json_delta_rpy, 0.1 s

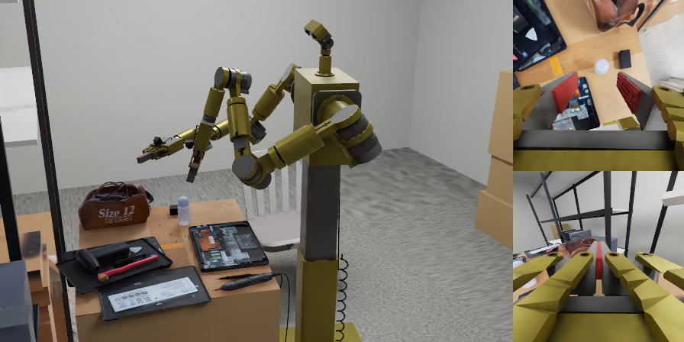R 671 -63 158, 61 79 -6, 78 -61 -8, 0. L 489 201 182, 30 -6 -95, -18 -98 0, 56. Base. Head 0 43. Camera 509 2004 852, -12 -93 -34, -99 13 0

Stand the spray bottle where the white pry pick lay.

{"done": true}
